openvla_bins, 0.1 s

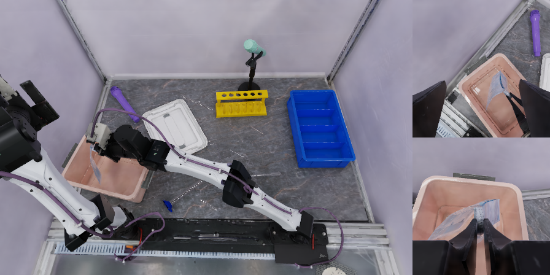R -362 39 839, -95 -8 30, 20 -90 39, 9. L -446 -46 624, -52 -34 78, 79 -55 28, 85. Camera 967, -4 -50 -87

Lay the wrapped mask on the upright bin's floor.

127 134 137 127 132 126 0 128 128 128 128 128 128 255
